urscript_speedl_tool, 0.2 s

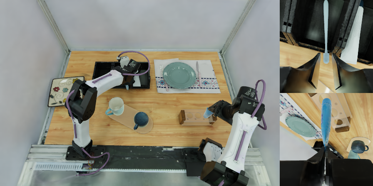R 333 734 336, -2 94 34, -54 28 -80, 0. L -91 853 586, -16 76 63, 97 0 26, 27. Camera 947, -1 86 51, 100 1 0

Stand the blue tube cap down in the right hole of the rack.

speedl(in_tool([0.001, -0.010, 0.008, -0.07, 0.02, 0.01]), a=5) # right
rq_move(255) # right
speedl(in_tool([0.000, 0.000, 0.000, 0.00, 0.00, 0.00]), a=5) # left
rq_move(177) # left
